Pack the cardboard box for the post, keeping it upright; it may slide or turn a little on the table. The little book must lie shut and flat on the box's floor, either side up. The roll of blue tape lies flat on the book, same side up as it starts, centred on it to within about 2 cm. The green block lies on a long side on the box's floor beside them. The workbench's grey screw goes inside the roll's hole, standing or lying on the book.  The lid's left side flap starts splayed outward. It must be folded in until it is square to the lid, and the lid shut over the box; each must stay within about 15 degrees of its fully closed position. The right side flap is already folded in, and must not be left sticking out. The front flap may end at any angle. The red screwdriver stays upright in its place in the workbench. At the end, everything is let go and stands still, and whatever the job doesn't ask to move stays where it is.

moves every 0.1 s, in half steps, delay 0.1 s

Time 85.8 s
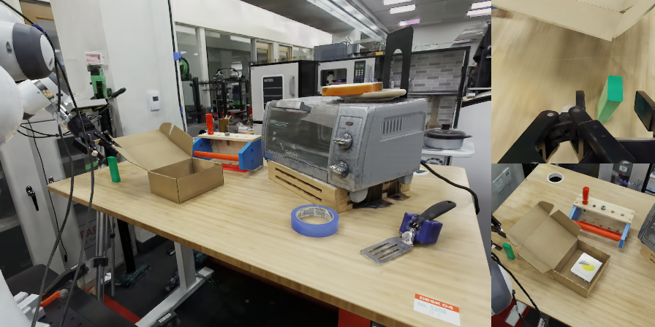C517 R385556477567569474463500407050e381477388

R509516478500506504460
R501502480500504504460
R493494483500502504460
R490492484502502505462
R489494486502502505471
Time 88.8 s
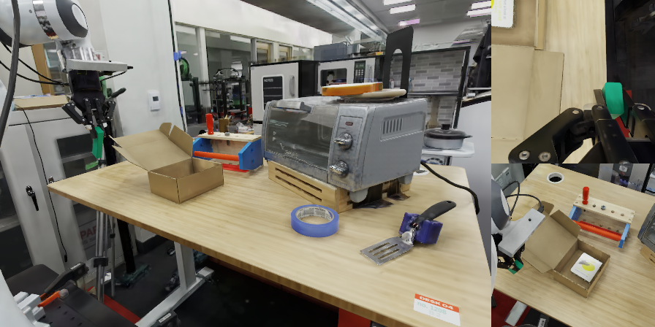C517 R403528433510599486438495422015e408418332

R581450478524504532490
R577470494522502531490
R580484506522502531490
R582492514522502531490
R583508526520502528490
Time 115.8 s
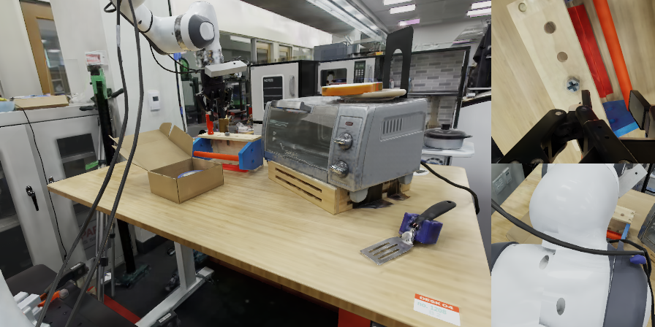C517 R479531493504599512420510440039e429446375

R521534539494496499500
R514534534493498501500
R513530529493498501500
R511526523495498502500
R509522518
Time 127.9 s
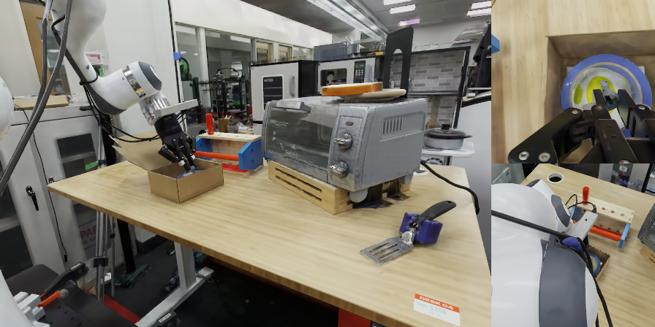C517 R459562450545585474435512425016e412437370

R502508501507502499518
R502504501507502499511
R502502501507502499500
hold
R498502495
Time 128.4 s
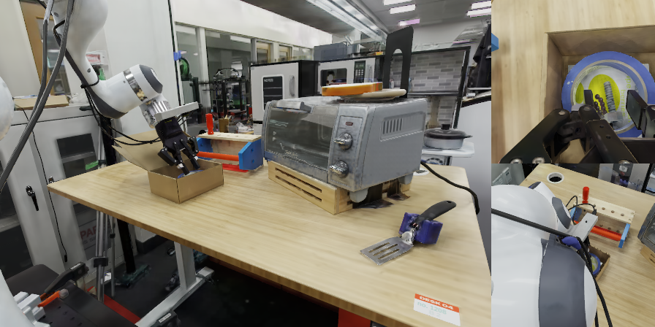C517 R459563451546585475435513425034e412438371

R496498496
R496496496
R497494496
R499494497
R501494498
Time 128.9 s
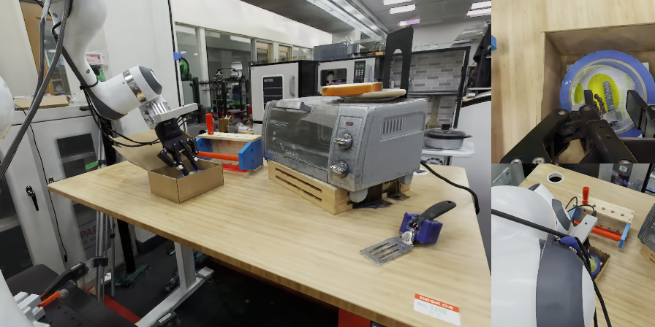C517 R459564451546586476435514426034e411438370

R498462499502500501500
R496428500504500500500
R492402494518494496500
R487386480529490492500
R487416473523492494500
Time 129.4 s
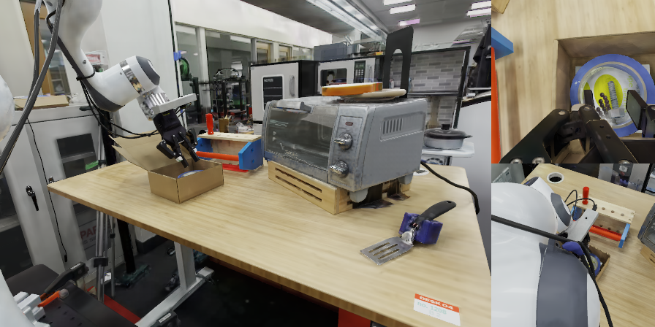C517 R459553453549586484437522426034e411433364

R486452470514496498500
R491482478506498501500
R498500490
R503506499
R503506504
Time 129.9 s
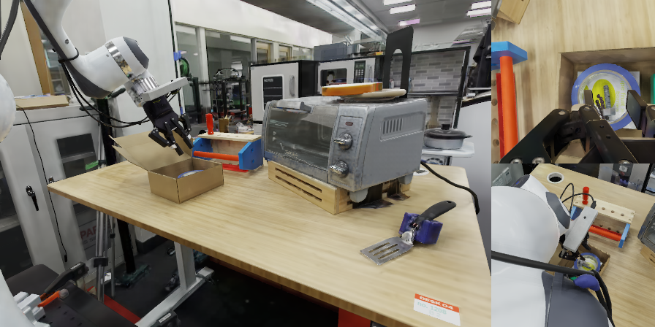C517 R457546448549586490439527426034e412426354

R504502506
R503500508
R503500508
R503502508
R501502507
R502502505
R502500505
R502500505
R502500505
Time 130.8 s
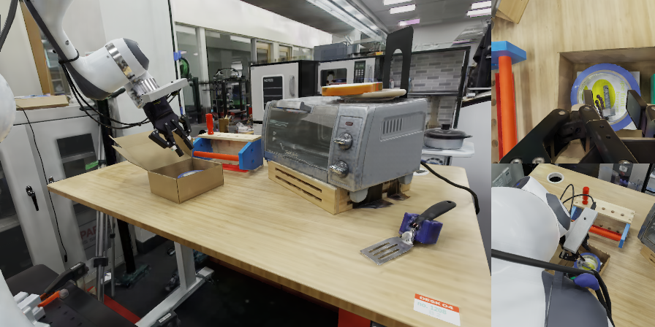C517 R457547448549586491439527426034e412426354

hold
hold
hold
hold
hold
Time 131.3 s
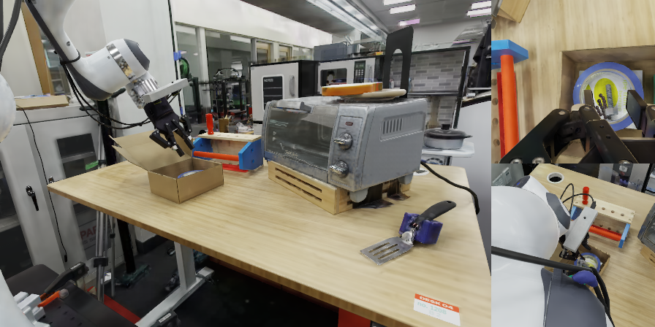C517 R457547449550586491439527426034e412426355

R492498489511498496490
R484498483521496490490
R469498469533494488483
R455498451540492487492
R434494431545490487487
R420490418547490488494
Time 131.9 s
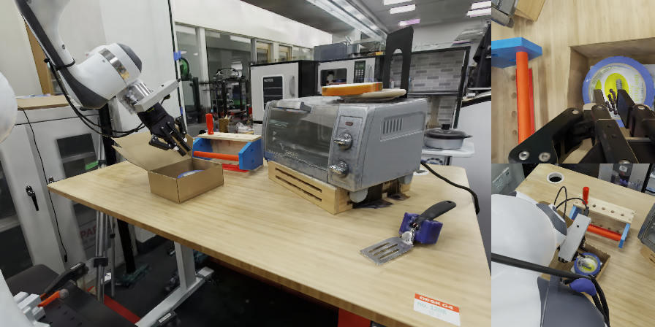C517 R455548449560580508446548430015e411424350

R408488411540492491490
R404486410537492494495
R406484415531494496500
R409482419530494495500
R415480419527496491500
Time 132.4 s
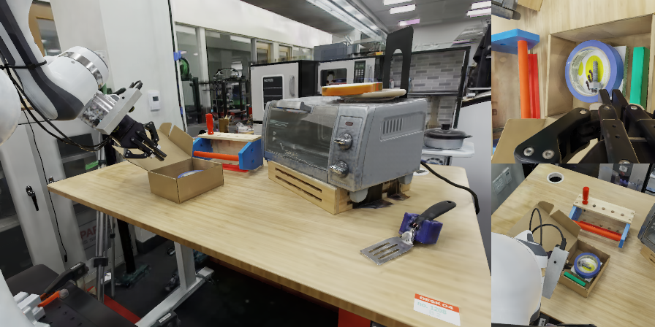C517 R439548439563572528453565440005e410420339

R420478422527496487500
R420478428528496485490
R419478435528496485495
R426480443527496487496
R427484472525498486500
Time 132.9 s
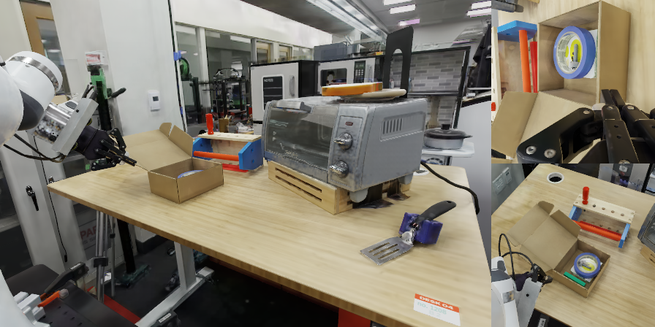C517 R420548429566562542459577451000e407418332

R431490499522498487500
R447492512517498488500
R453504537513500491500
R455510558511500492500
R468508555508500493500
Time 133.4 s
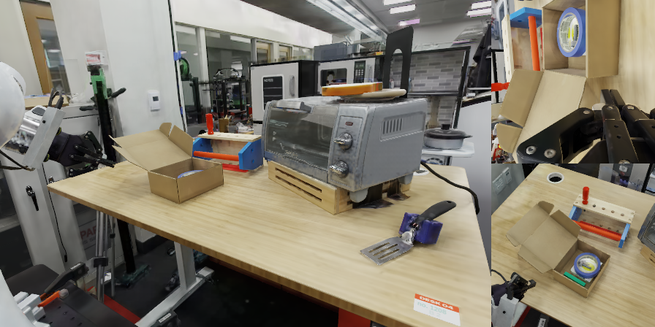C517 R409548429568555549463583458000e403419334

R465512565507500490500
R462516571507500490500
R482512576506500492500
R503510575505500494500
R527494563503502495500
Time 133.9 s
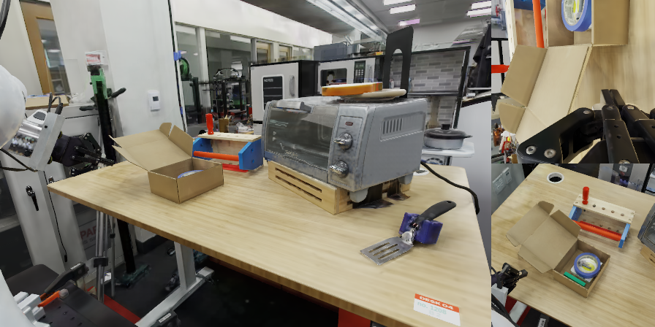C517 R403550441568551552465585462000e398423344

R546480550
R555468541
R555460534
R545468527
R533476519
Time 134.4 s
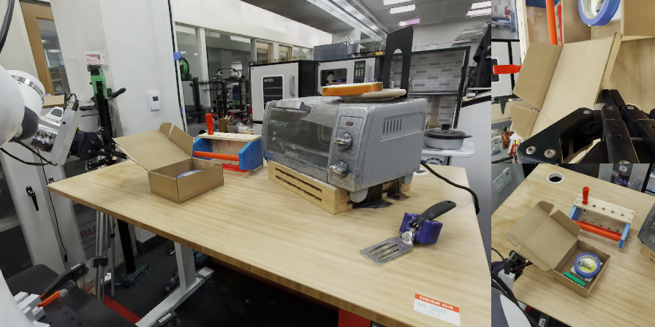C517 R410547451571548552466587465000e398424349

R522482513
R519486512496496500500
R517486511496496500500
R519488512
R518490509496496500500
